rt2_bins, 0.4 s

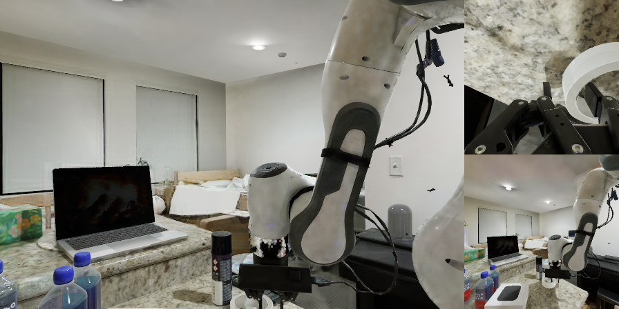R 426 -113 23, 21 -27 -94, 79 61 0, 43. Camera 23 399 365, 72 -70 1, -70 -72 -1

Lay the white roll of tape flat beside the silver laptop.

0 128 128 128 128 128 128 132
